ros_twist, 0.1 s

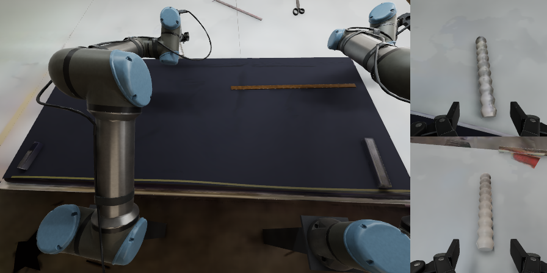R 826 -835 102, 15 -71 -68, -98 -21 0, 70. L 907 223 116, 65 14 -74, 22 -98 0, 70. Camera 13 -8 726, 47 7 -88, 5 -100 -5

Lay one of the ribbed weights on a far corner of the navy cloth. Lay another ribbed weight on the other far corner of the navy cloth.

right_twist: {linear: {x: -0.002, y: 0.018, z: 0.002}, angular: {x: 0.00, y: 0.00, z: 0.00}}
right_gripper: {position: 0.070}
left_twist: {linear: {x: -0.016, y: 0.011, z: 0.003}, angular: {x: 0.00, y: 0.02, z: -0.03}}
left_gripper: {position: 0.070}
